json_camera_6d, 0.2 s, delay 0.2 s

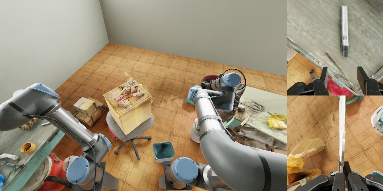R 447 -29 915, 1 16 99, 57 81 -14, 3. L -855 185 1090, 1 64 77, -35 -72 60, 49. Camera 1075, -1 -64 -77
{"right": {"position": [0.447, -0.029, 0.915], "rotation": [0.822, -0.564, 0.084, 0.570, 0.810, -0.137], "gripper": 0.003}, "left": {"position": [-0.855, 0.185, 1.090], "rotation": [-0.936, 0.278, -0.214, -0.351, -0.718, 0.602], "gripper": 0.049}}

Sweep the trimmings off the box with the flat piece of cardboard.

{"right": {"position": [0.297, -0.101, 0.910], "rotation": [0.895, -0.405, 0.185, 0.410, 0.912, 0.017], "gripper": 0.000}, "left": {"position": [-0.855, 0.185, 1.090], "rotation": [-0.936, 0.278, -0.214, -0.351, -0.717, 0.602], "gripper": 0.048}}
